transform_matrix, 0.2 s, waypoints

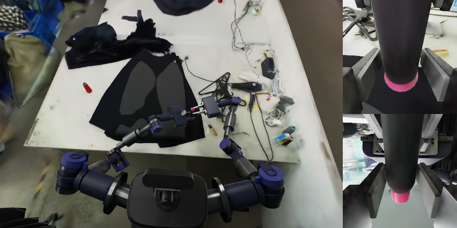R 529 -132 201, -32 95 -4, -95 -32 0, 31. L 526 -124 145, 36 -83 -42, -92 -40 0, 42. Camera -99 -10 1327, 47 2 -88, 7 -100 1
right matrix: 0.009 -0.947 -0.322 0.529 -0.036 -0.322 0.946 -0.132 -0.999 0.003 -0.037 0.201; gripper: 0.031
left matrix: 0.174 -0.916 0.361 0.526 -0.387 -0.401 -0.831 -0.124 0.906 0.005 -0.424 0.145; gripper: 0.042

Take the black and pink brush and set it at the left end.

right matrix: 0.009 -0.948 -0.318 0.530 -0.042 -0.318 0.947 -0.132 -0.999 0.004 -0.043 0.201; gripper: 0.000
left matrix: 0.179 -0.912 0.369 0.527 -0.386 -0.410 -0.826 -0.124 0.905 0.005 -0.425 0.145; gripper: 0.000
